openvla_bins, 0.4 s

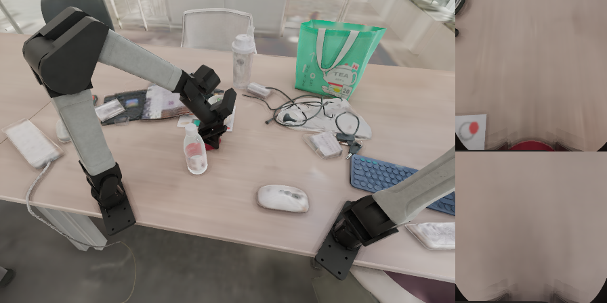R 646 121 588, 24 69 68, -35 72 -60, 54. L -36 -40 719, 59 58 56, -17 77 -62, 57. Camera 542, 0 -64 -77

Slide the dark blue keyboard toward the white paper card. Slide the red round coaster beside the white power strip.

105 122 132 129 125 126 187 119 120 126 131 128 114 199
